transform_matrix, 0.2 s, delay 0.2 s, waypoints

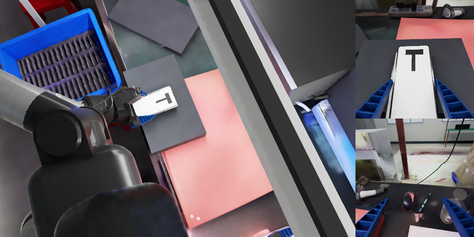R 437 -213 245, 95 15 -29, 15 -99 -1, 102. L 164 356 145, 80 0 -60, 2 -100 3, 79. Camera 137 -8 1158, 10 27 -96, 94 -35 0
right matrix: 0.285 0.150 0.947 0.437 0.029 -0.989 0.148 -0.213 0.958 -0.015 -0.286 0.245; gripper: 0.102
left matrix: 0.602 0.017 0.798 0.164 0.031 -1.000 -0.002 0.356 0.798 0.026 -0.602 0.145; gripper: 0.079

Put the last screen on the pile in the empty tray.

left matrix: 0.603 0.003 0.798 0.166 0.017 -1.000 -0.009 0.372 0.797 0.019 -0.603 0.137; gripper: 0.060
